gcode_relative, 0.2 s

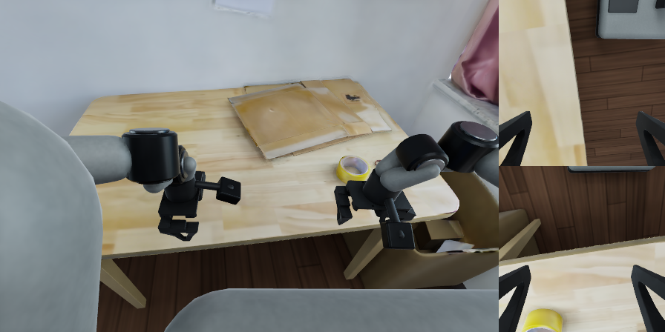R 345 -185 152, -3 2 -100, 2 100 2, 89. L 345 182 158, -2 0 -100, -100 -1 2, 89. Base. Camera 66 62 611, 69 -1 -72, 0 -100 1

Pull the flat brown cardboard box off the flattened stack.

M100 (base) 8.4 -4.9 0.4
